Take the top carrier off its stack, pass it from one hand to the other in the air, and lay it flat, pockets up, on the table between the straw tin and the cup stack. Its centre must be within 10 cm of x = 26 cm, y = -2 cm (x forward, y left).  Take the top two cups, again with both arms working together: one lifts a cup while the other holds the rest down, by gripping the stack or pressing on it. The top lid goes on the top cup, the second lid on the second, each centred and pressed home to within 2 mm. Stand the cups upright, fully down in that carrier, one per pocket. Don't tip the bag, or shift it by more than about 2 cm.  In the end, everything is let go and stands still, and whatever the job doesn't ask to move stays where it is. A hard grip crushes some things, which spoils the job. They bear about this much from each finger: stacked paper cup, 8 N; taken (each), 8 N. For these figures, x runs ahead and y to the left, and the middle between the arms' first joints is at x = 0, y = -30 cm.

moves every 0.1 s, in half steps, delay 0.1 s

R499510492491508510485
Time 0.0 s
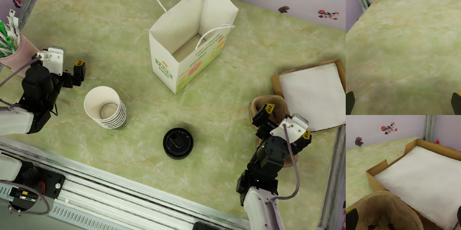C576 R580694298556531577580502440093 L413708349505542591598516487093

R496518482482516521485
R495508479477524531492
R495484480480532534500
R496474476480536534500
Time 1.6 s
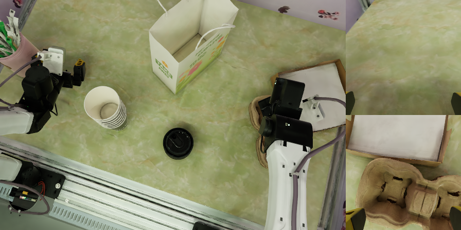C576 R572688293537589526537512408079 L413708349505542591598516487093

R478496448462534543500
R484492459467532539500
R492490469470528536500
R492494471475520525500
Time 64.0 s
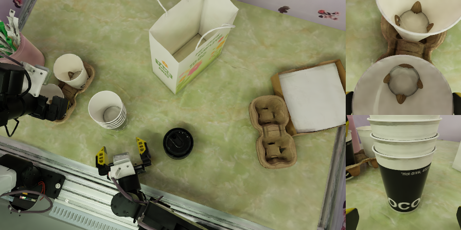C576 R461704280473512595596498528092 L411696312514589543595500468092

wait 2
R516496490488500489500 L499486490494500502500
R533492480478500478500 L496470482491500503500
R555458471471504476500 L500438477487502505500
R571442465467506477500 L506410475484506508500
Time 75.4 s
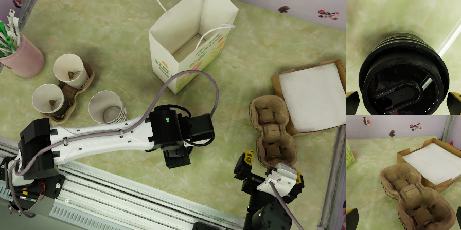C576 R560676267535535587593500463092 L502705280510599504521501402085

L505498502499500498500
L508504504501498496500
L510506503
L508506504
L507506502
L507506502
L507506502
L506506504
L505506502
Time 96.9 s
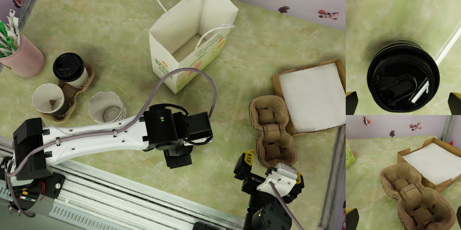C576 R560676267535535587593500463092 L504703280516599504521500402087

L500550500497500510500
L499548498497500510500
L499548498497500510500
L497548499497500510500
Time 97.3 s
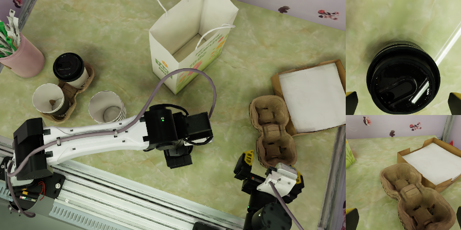C576 R560676267535535587593500463092 L504704280516599504521500402087

L497542499497500510500
L497528499498500507500
L499510498
L502496499
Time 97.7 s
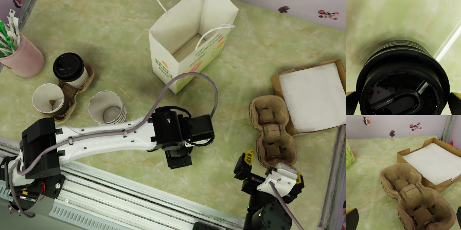C576 R560676267535535587593500463092 L503710280511599503521500402087

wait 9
L502498499500500500495
L502498499500500500495
L502498499500500500495
L503498501500500500495
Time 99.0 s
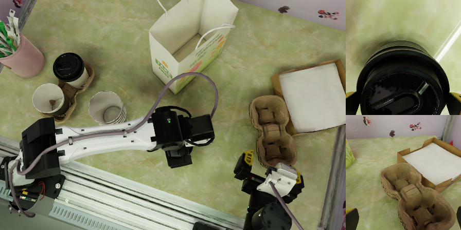C576 R560676267535535587593500463092 L504710280512599503521500402083

L501500502500500500495
L500500500500500500495
L497502499500500500495
L497502499500500500495
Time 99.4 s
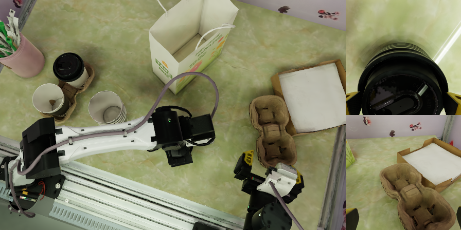C576 R560676267535535587593500463092 L504709280512599503521500402076

L498502501500500500495
L496502499500500500495
L496502499500500500495
L496502499501500502495
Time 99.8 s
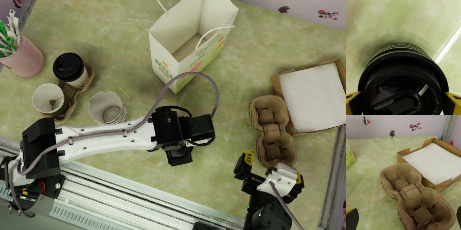C576 R560676267535535587593500463092 L504709280512599503521500402073

L487484498499500504509
L480468496499500509500
L478436497498498507500
L481406500
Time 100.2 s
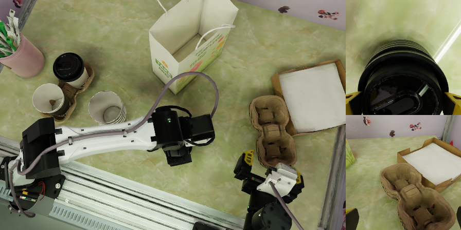C576 R560676267535535587593500463092 L503708280510599502521500402073

L468384505499496498500
L450374509501494496500
L427364510502492493500
L420344519504488488500
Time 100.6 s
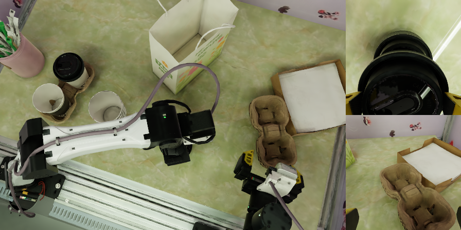C576 R560676267535535587593500463092 L502699280510600502521500402073

L438372517504490486500
L432380519504488486500
L427388521502484489500
L414398525503478490500
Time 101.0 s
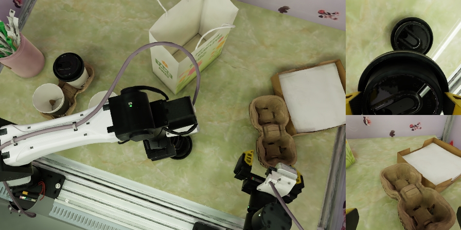C576 R560676267535535587593500463092 L493681282515599504525500403073

L406404528504474488500
L409416525504474488500
L402444523502472493500
L398468524501468497500
